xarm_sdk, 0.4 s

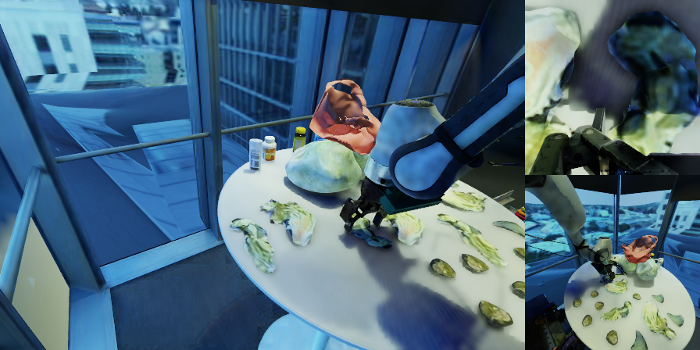R 613 32 1, 10 -3 -99, 24 97 0, 88. Camera 312 557 444, 73 -48 -48, -53 -85 5
arm.set_servo_cartesian([612.9, 31.7, 1.2, -180.0, 6.1, 166.4])
arm.set_gripper_position(850)

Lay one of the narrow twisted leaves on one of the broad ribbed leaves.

arm.set_servo_cartesian([613.4, 30.8, 1.9, -180.0, 6.2, 166.4])
arm.set_gripper_position(770)
